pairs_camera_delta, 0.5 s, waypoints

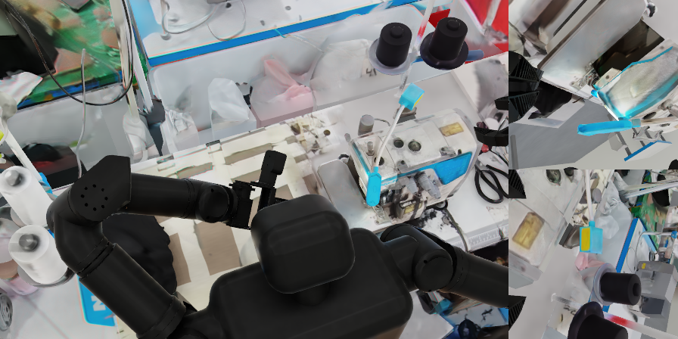R 518 -120 1264, -62 -17 77, 65 -65 38, 94. L 166 113 1264, 85 18 50, 49 7 -87, 9. Camera 1327, 0 -51 -86

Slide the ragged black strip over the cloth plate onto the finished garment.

L: position x=+48 y=-11 z=+7 rotation rx=+3.3 ry=+5.6 rz=+13.9 grip=-9
